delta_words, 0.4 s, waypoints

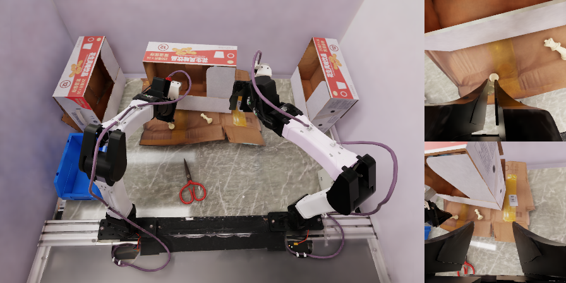R 134 684 582, -22 45 87, 97 20 14, 83. L -145 836 601, 17 82 55, 95 0 -30, 14. Camera 943, 3 86 50, 100 -4 0

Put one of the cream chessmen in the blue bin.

R right 0 L left 5 up 40 near 11 tipnear 1 close 14
